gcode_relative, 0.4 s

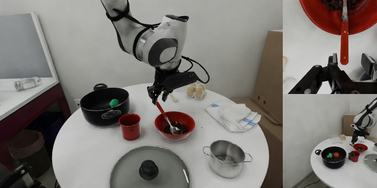R 686 -92 118, 13 25 -96, -87 49 1, 47. Camera 141 -357 456, 75 49 -44, 51 -86 -8

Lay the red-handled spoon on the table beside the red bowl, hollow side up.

G91 G1 X2.2 Y3.0 Z-13.4 A0.0 B0.0 C0.0 S46.3
